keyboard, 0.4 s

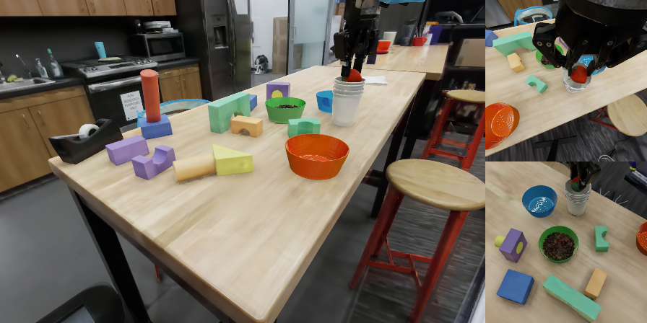R 275 120 666, 1 100 0, 85 -1 53, 42. Camera 262, -2 49 87, 100 4 0

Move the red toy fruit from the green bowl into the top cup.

> f12 s1 x41
